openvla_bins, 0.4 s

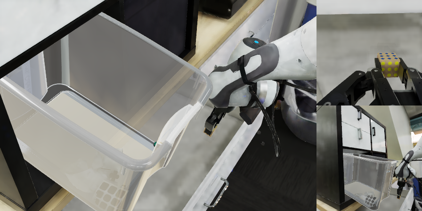R 166 70 1209, -23 67 71, -55 52 -66, 29. Camera 784, 0 -73 -68

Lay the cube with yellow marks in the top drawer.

128 140 139 127 128 127 1
